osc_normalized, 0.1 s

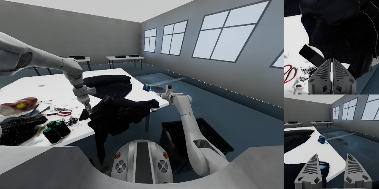R 512 -218 147, 91 2 -42, 3 -100 1, 118. L 286 454 92, 0 0 -100, -57 -82 0, 7. Base. Camera -240 23 587, 86 -2 -51, -1 -100 2

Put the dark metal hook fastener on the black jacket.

[0.000, 0.000, 0.000, 0.000, 0.000, 0.000, -0.98, 0.024, -0.029, 0.000, 0.000, 0.000, 0.000, 0.93, 0.000, 0.000, 0.000]
